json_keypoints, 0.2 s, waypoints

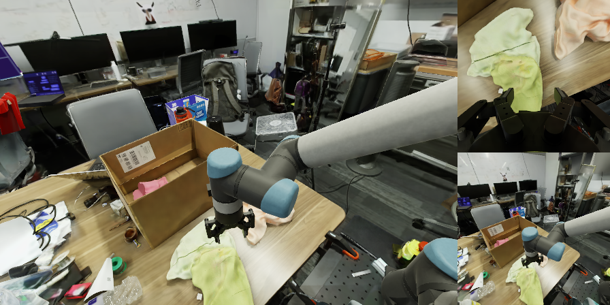R 472 135 180, 0 0 -100, -70 -72 0, 70. Camera 258 402 738, 48 -65 -59, -83 -55 -7
{"arm": {"points": [472.0, 135.4, 299.7, 503.8, 167.9, 179.9, 441.0, 103.0, 179.6]}}

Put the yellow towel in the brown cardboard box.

{"arm": {"points": [499.0, 114.8, 225.5, 528.2, 148.6, 105.3, 468.1, 81.1, 105.8]}}
